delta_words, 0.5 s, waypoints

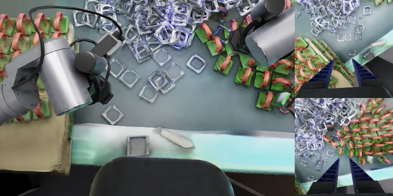R 241 981 283, 1 97 23, 95 7 -29, 33. L -124 956 203, 11 97 20, 76 5 -65, 63. Camera 1127, 0 99 17, 100 0 0

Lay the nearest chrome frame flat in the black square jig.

R left 32 down 63 tipnear 13 cw 9 tipleft 1 close 1 L right 29 down 119 near 59 tipnear 12 cw 7 tipleft 7 close 1
